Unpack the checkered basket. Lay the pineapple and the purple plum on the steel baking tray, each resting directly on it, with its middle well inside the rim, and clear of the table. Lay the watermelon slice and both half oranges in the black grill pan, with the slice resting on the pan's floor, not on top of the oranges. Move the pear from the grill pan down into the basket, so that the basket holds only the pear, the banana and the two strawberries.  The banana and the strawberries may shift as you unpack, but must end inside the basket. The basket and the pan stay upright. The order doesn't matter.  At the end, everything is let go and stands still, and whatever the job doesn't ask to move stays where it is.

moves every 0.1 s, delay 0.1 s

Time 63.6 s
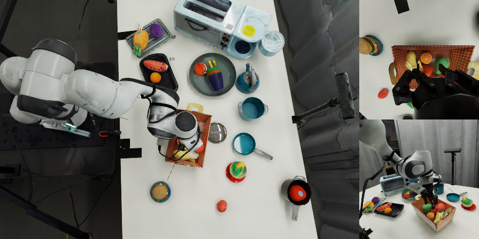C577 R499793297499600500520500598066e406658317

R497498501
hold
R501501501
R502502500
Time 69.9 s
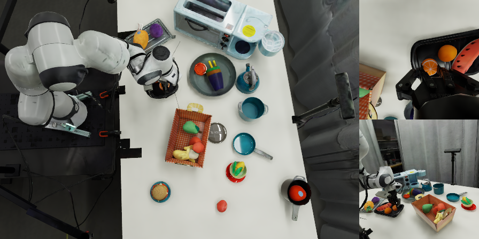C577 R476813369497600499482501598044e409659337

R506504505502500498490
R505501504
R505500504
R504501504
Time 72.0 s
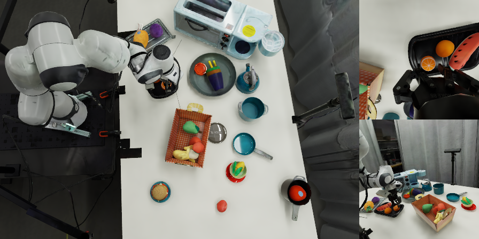C577 R480805372500600501483499599062e406657337

R509432500
R510445501
R510457502
R505474501500498502500
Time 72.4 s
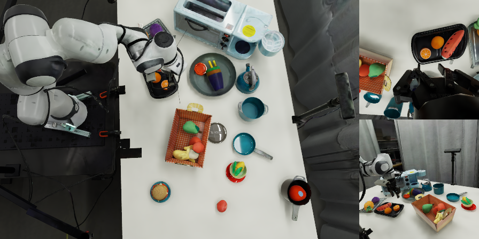C577 R484787372502600500483501599062e396651337

R500487500501498503500
R496495499501498503500
R495497499501498503500
R495497499501498503500
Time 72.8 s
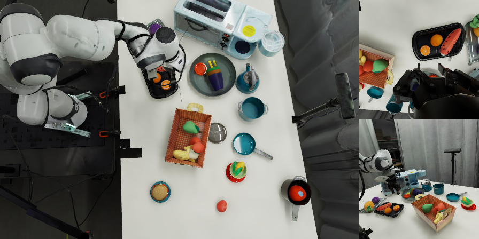C577 R486784373502600500483501599062e394650338

R495497500501498503500
R497497500
R499497500
R499497500
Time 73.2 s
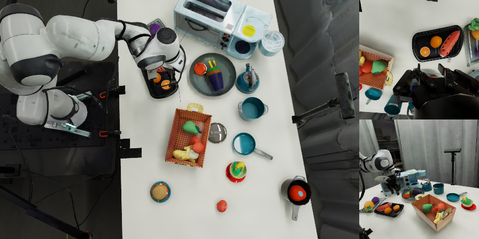C577 R485784373500600501481499598062e394650337

hold
hold
hold
hold
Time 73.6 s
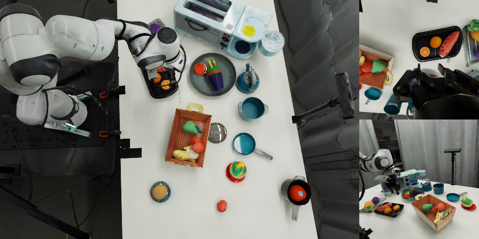C577 R484783373500600501481499598062e394650337

hold
hold
hold
hold
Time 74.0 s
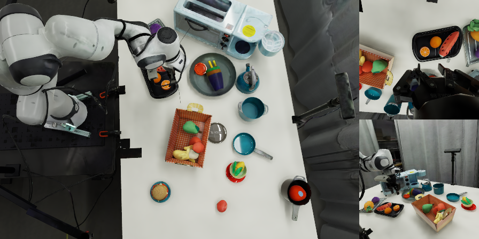C577 R484783373500600501481499598062e394650337

hold
hold
hold
hold
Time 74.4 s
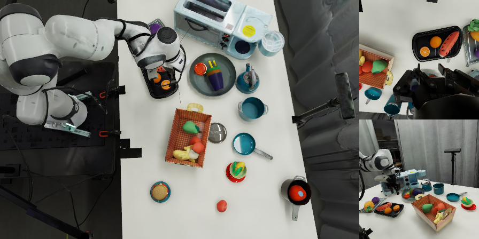C577 R484783373500600501481499598062e394650337

hold
hold
hold
hold
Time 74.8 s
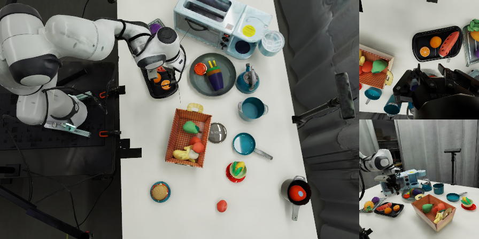C577 R484783373500600501481499598062e394650337

done
